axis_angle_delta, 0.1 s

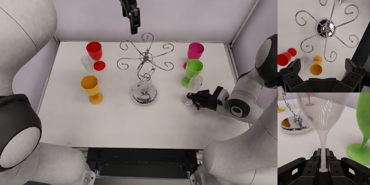R 398 -252 57, 52 75 -41, 82 -57 0, 8. L 430 55 503, 0 0 -100, -94 -35 0, 85. Camera -98 9 947, 50 2 -87, 3 -100 -1

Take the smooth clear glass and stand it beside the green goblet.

right position: 0.0 -0.1 -0.3; rotation: 0.10 0.63 -0.77 0.1; gripper: 0.0
left position: 0.0 0.0 0.0; gripper: 8.5
